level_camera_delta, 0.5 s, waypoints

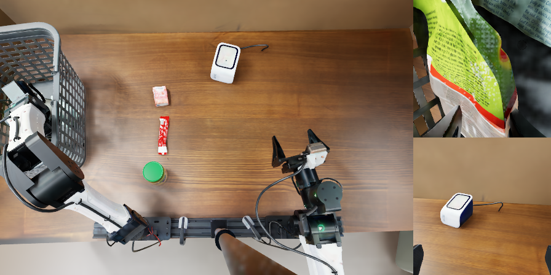R 243 701 222, -19 4 98, 98 3 19, 104. L -558 815 273, -50 87 -1, 87 50 -1, 35. Camera 893, 0 95 30, 100 0 0

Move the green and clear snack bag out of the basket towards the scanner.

R500499500500500500500 L499494501501499500471
